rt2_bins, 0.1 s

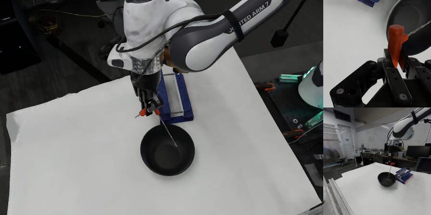R 689 37 180, 7 17 -98, -33 93 14, 19. Camera 745 427 840, -13 -50 -86, -97 25 0

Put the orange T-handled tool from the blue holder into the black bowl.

0 128 130 126 130 129 127 255
